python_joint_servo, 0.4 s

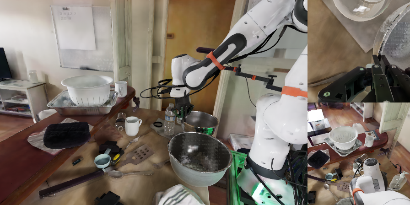R joints 8 -15 -27 -151 -19 130 -137, 359 -146 139, -13 -9 -99, -72 -67 16, 9. Camera 227 627 548, 34 -86 -38, -92 -39 4
arm.servo_j([0.144, -0.264, -0.472, -2.635, -0.339, 2.272, -2.393])
arm.gripper.move(0.009)

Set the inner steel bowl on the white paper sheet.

arm.servo_j([0.150, -0.232, -0.478, -2.670, -0.335, 2.364, -2.394])
arm.gripper.move(0.000)
